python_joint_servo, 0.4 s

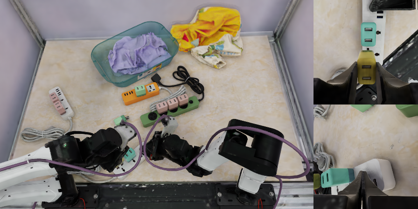R joints 66 96 22 52 11 56, 165 49 47, 55 74 -39, 32 -62 -72, 0. L joints -66 51 40 -48 -12 -17, 106 129 116, 40 -39 -83, -72 -70 -2, 26. Camera -171 -41 951, 50 4 -87, 0 -100 -5
right.servo_j([1.154, 1.683, 0.376, 0.905, 0.200, 0.969])
right.gripper.move(0.000)
left.servo_j([-1.149, 0.891, 0.705, -0.836, -0.211, -0.288])
left.gripper.move(0.026)

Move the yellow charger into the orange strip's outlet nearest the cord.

right.servo_j([1.153, 1.688, 0.364, 0.881, 0.212, 0.964])
left.servo_j([-1.146, 0.888, 0.736, -0.858, -0.193, -0.272])
left.gripper.move(0.000)
